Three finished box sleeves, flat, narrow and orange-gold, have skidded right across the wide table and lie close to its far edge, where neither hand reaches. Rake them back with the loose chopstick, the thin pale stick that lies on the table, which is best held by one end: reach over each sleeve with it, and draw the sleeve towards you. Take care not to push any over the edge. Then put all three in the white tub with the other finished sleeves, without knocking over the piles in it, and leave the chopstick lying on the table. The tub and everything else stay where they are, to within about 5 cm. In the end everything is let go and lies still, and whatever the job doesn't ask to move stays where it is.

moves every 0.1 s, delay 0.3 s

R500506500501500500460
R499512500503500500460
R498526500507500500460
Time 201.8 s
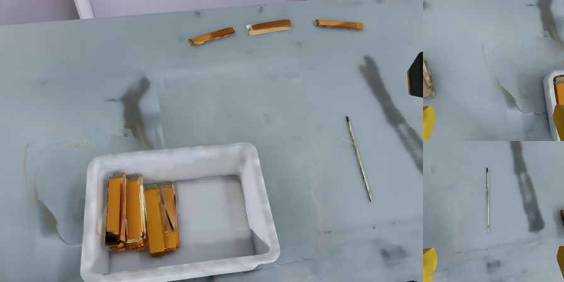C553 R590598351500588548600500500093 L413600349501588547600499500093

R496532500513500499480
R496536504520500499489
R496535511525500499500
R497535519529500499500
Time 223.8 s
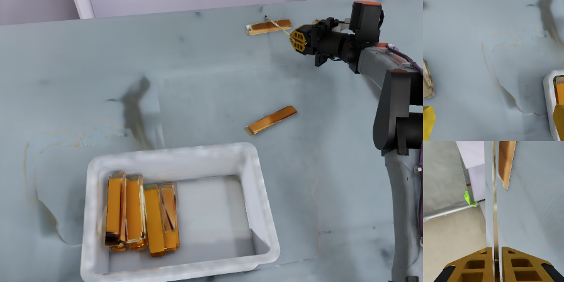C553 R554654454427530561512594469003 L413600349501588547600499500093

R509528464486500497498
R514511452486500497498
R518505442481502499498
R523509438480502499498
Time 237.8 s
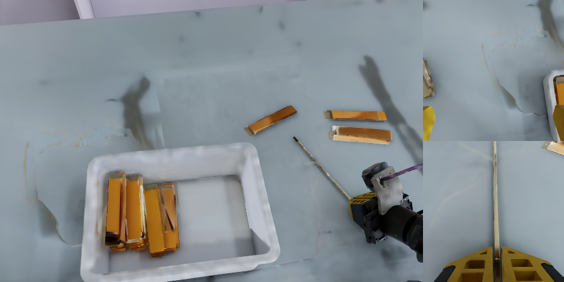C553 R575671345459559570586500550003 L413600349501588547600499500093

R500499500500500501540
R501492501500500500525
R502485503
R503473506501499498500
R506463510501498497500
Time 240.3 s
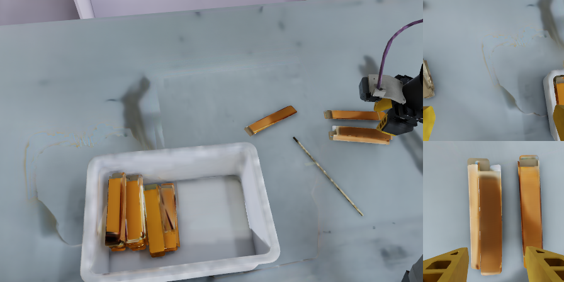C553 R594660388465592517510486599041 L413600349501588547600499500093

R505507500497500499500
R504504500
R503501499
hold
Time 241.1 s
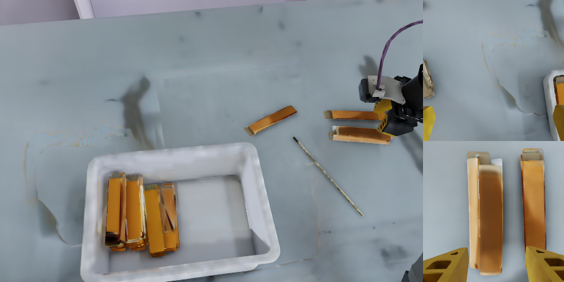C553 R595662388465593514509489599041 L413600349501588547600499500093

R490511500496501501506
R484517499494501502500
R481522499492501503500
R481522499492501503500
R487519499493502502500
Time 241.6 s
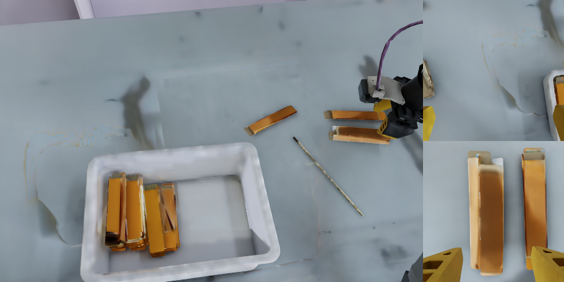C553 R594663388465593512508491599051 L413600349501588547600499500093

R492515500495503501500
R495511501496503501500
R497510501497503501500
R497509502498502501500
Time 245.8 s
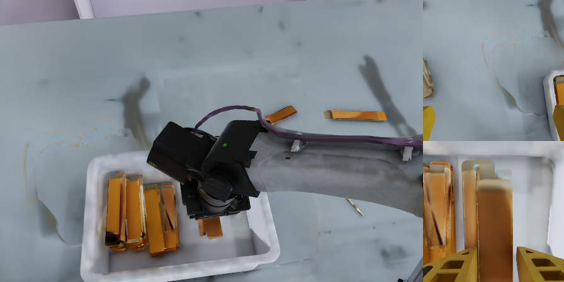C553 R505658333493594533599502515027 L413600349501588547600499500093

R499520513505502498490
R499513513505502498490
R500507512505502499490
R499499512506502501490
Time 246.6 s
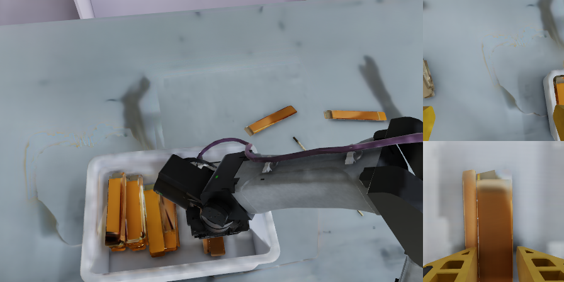C553 R506671333497595532599499514027 L413600349501588547600499500093

R500495512506502501490
R499495510505501502490
R499496508504501502490
R499497505
R501498502
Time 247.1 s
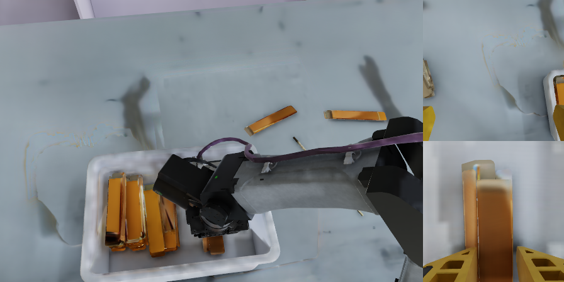C553 R506671334497594534599499513027 L413600349501588547600499500093

R502498501
R502499500
R502499499
R502499499
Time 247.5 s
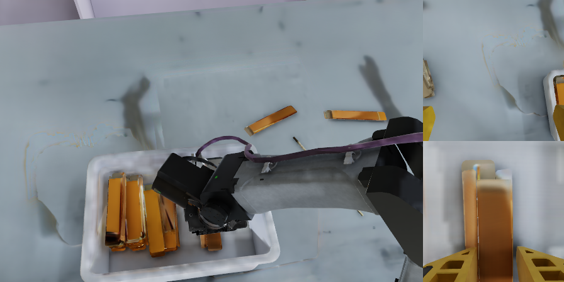C553 R505670335496593537599500513027 L413600349501588547600499500093

R501498499
R500497499
R499497500
R499497500
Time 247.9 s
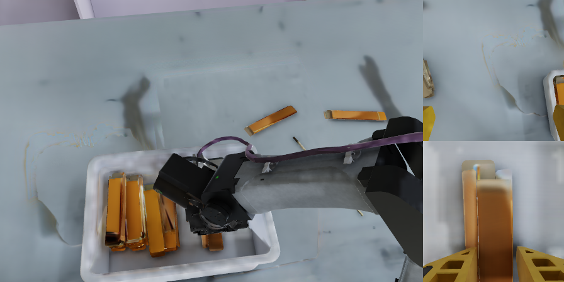C553 R506671335496593536599499512027 L413600349501588547600499500093

R499497500
R499497500
R499497500
hold
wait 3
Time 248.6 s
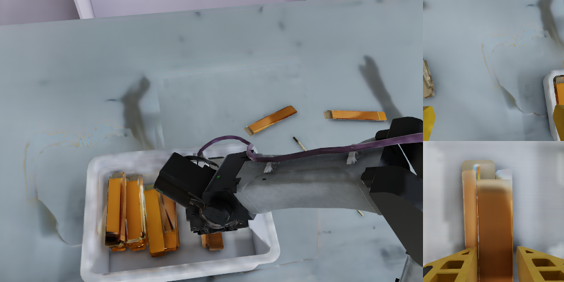C553 R505670335496593537599500512027 L413600349501588547600499500093

R500500499500500499516
R500499499500500500516
R500494499500500500514
R500489499
R501470499499500499500
R502453498
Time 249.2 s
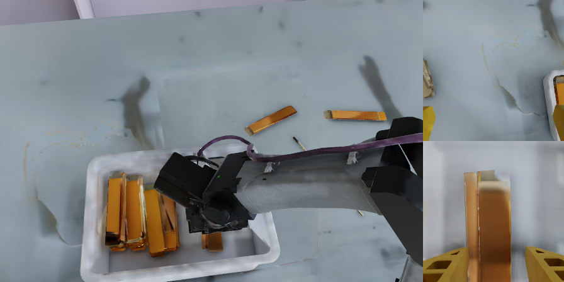C553 R505670335495593537599500512041 L413600349501588547600499500093

R504434499499501498500
R509425498498502497500
R526438508497511496500
R541455518496520496500
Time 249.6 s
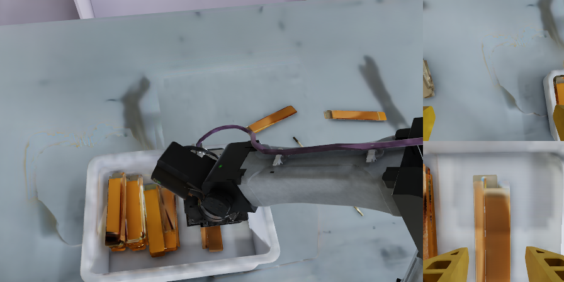C553 R504658336493592538599503512041 L413600349501588547600499500093

R562480531494532496500
R571493539494540497500
R574497543496544499500
R571496545498545501500
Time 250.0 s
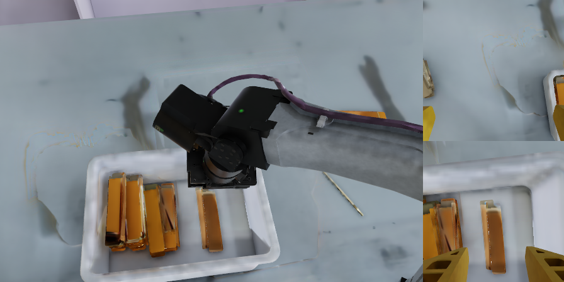C553 R511639344497592539600505496041 L413600349501588547600499500093

R566501548499546502500
R563507551500547502500
R562522549498547500500
R563532546497547499500
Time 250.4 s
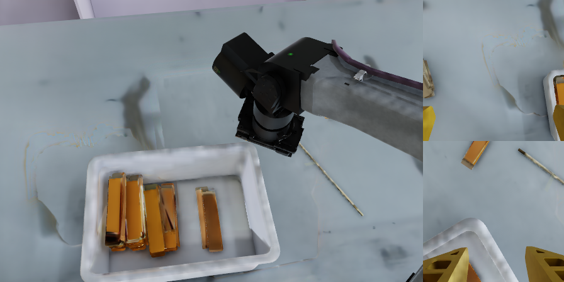C553 R535636361511593536586509450041 L413600349501588547600499500093

R563537542496548499500
R564538540496548498500
R562537540496545498500
R560538541496542498500
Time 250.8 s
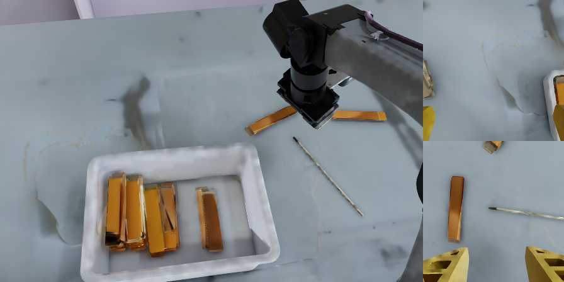C553 R555642380524593527551511415041 L413600349501588547600499500093

R552539538497532498500
R544541535497523498500
R530537517495514497500
R519532506493508497500
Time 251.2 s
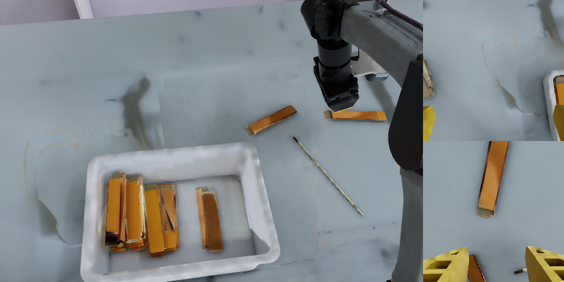C553 R574651398532593517510515402041 L413600349501588547600499500093

R509524496492504497500
R503518496494502498500
R502517494494502498500
R502517493493501498500
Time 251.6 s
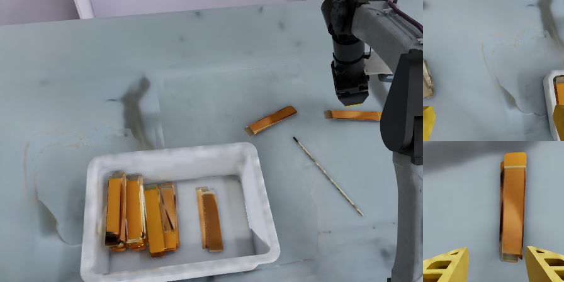C553 R582657404534593514498515401041 L413600349501588547600499500093

R501517493493501498500
R501517493493501498500
R501515494494501498500
R501511495495501498500
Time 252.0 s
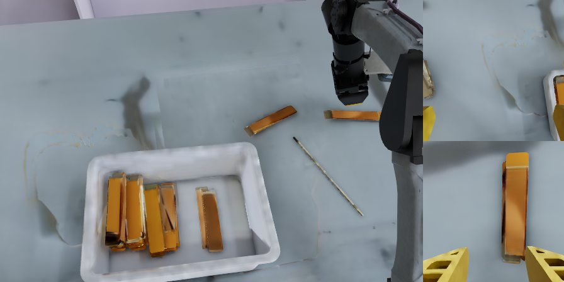C553 R582657405534593514498515401041 L413600349501588547600499500093

R501504497
hold
R499498500
hold
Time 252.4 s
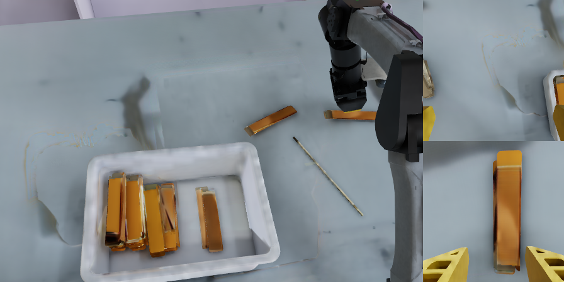C553 R583662403536593508497509400041 L413600349501588547600499500093

hold
hold
hold
hold
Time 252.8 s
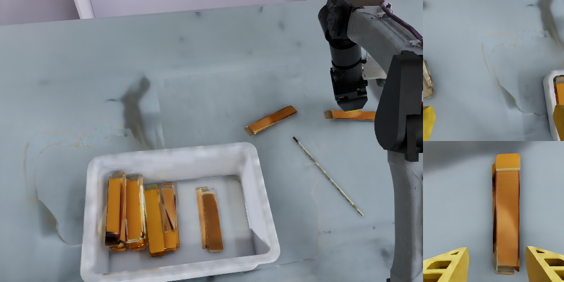C553 R583661403536593508497509400041 L413600349501588547600499500093

R501504499499500500522
R504506498498500500522
R510512495496500500511
R515518493494500500500
R518521491493500500500
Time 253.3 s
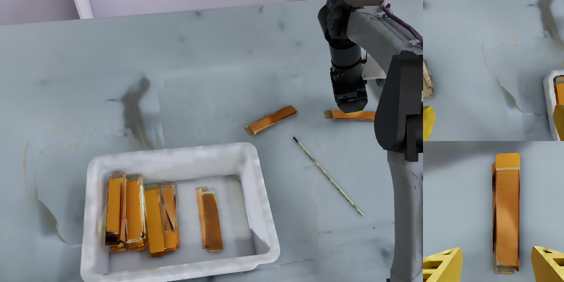C553 R583662403536593507497509400063 L413600349501588547600499500093

R520525490492500500500
R517524491492499500500
R511522493493498500500
R506519495495498501500
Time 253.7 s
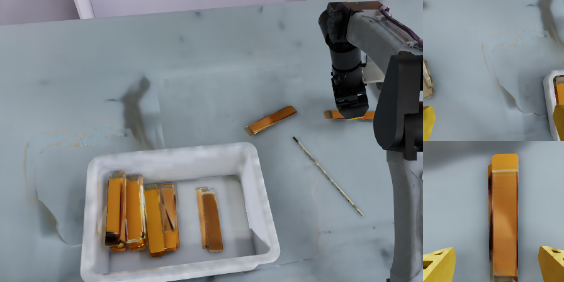C553 R586666402537593503496505400063 L413600349501588547600499500093

R505516496496498501500
R505513497497499501500
R504512498497499501500
R504510498
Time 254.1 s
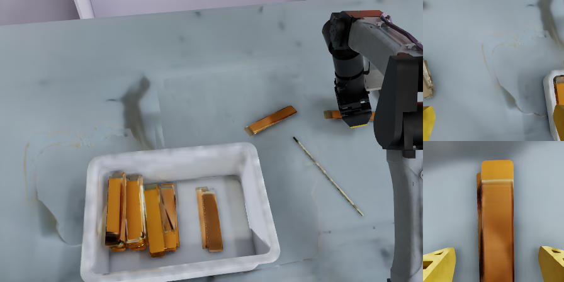C553 R588670401537593499496500400063 L413600349501588547600499500093

R505507499
R504503499
R504503499
R504503499
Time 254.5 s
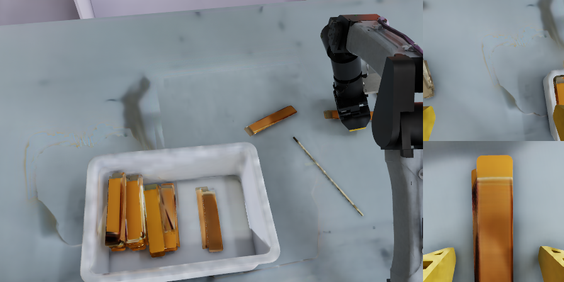C553 R588672400537593497496498400063 L413600349501588547600499500093

R504503499
R504503499
R504503499
R504503499500500501460
R504503499500500501460
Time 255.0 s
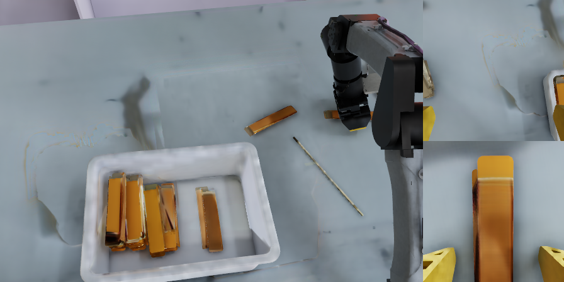C553 R588672400537593497497498400063 L413600349501588547600499500093

R503502499500500501460
R500502500500500501474
R499498500501500501475
R499495500502500501475
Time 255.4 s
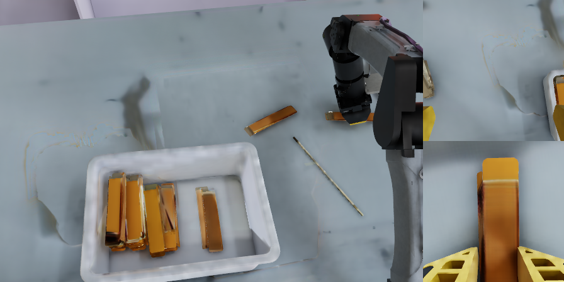C553 R589673400537593496497497400026 L413600349501588547600499500093

R495483498504497501490
R491470496506494501490
R474456485505484502490
R458442478505475503490
R442431472506467503490
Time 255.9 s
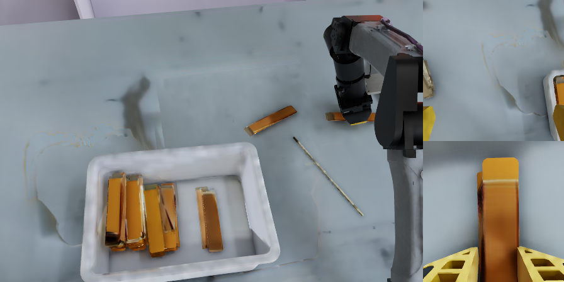C553 R589673399537593497499497400026 L413600349501588547600499500093

R432427471507462504490
R432432466506461504490
R435438461503461503490
R436444462503462503490
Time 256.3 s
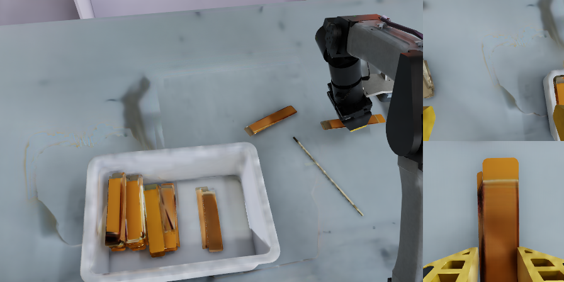C553 R576659386536593505526495404026 L413600349501588547600499500093

R435447461504461503490
R432458456503460502490
R431467451503459502490
R429479447502458502490
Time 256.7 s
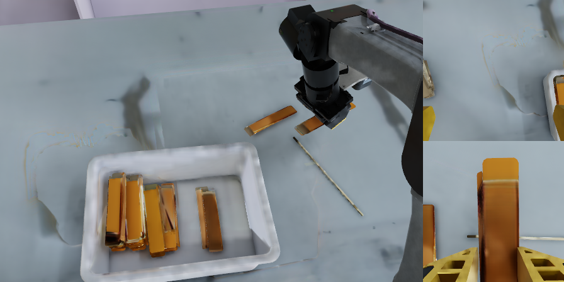C553 R556644375528594521562499422026 L413600349501588547600499500093

R430486446502458502490
R428487448503458503490
R425486451505458504490
R422487459508462509490
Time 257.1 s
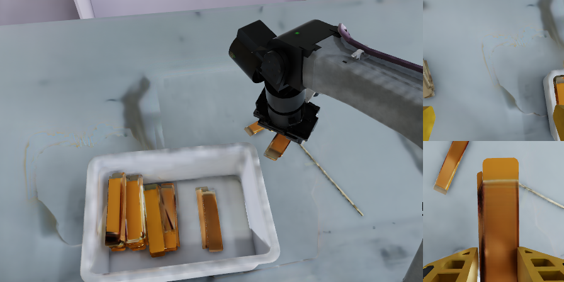C553 R534640357518594529590496457026 L413600349501588547600499500093

R421488466510466513490
R437502480511477517490
R451515491511485519490
R473531496508493516490
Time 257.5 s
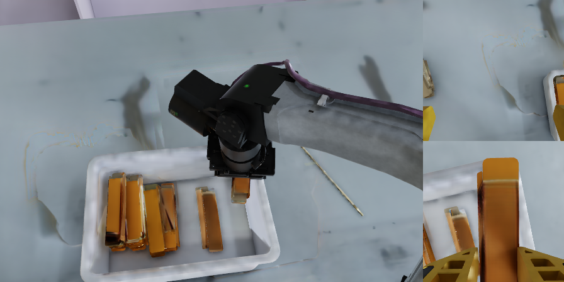C553 R512641341505594535600495499026 L413600349501588547600499500093

R484535499507496514490
R488528500505498511490
R489523499503498507490
R484514502502498506490
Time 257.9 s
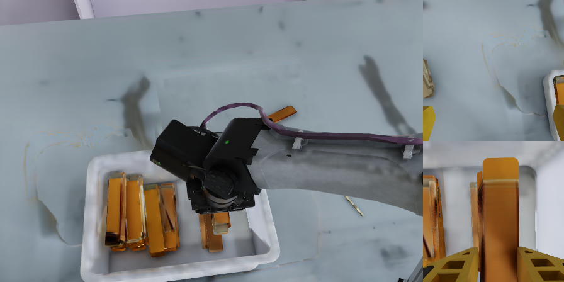C553 R508657335498593537599498510026 L413600349501588547600499500093

R483514503500498503490
R485512502
R486507501500499502490
R485499502501499504490
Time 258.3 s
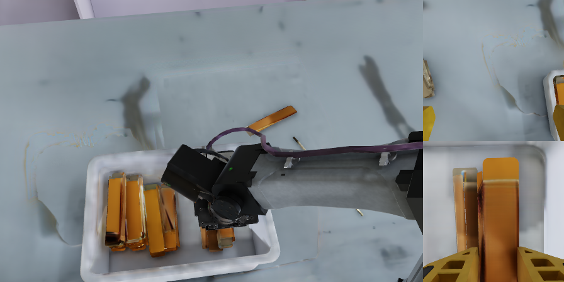C553 R509666335498593537599498511026 L413600349501588547600499500093

R486495502502499505490
R485492502502499506490
R485492502502499506490
R485492502502499506490
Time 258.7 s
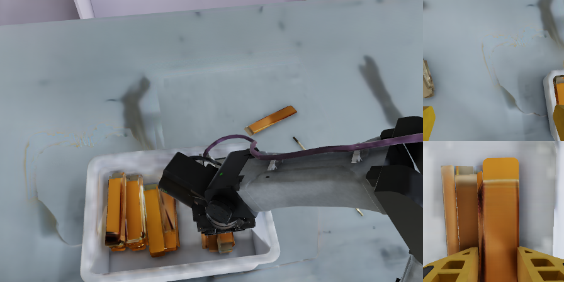C553 R510670335501594535599495511026 L413600349501588547600499500093

R485492502502499506490
R486492502502499505490
R488493501501499505490
R491494502501500504490
R495495501
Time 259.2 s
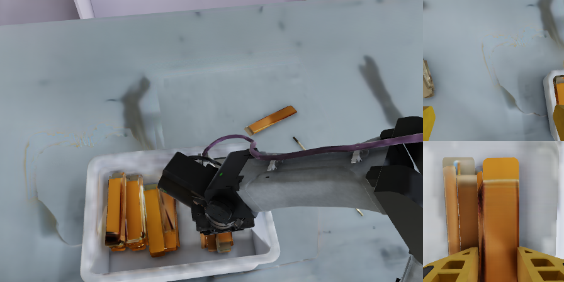C553 R508670335499593536599497512026 L413600349501588547600499500093

R498496501
R499497501
R500498500
R500498500
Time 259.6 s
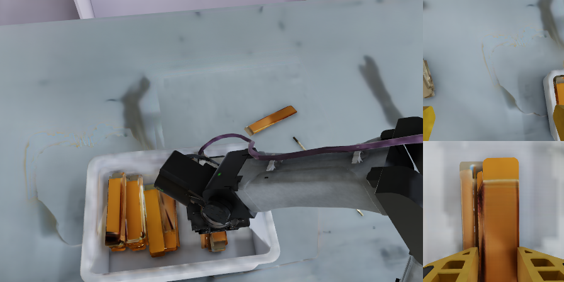C553 R506669335496593536599499512026 L413600349501588547600499500093

R500498500
R500498500
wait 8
R500498500500500500517
R500498500500500500517
R500493500500500499515
R501489500
R503469499
R508454496499500497500
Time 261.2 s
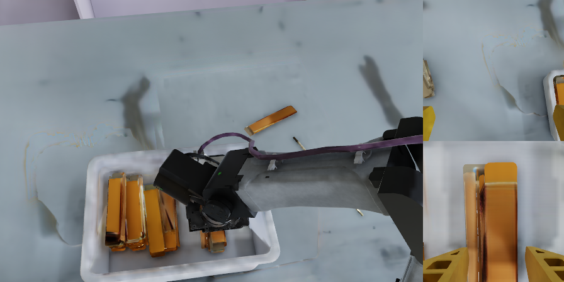C553 R505668335495593536599500512041 L413600349501588547600499500093

R512439498498502496500
R517434500497504495500
R529452518497516495500
R540472536496527496500
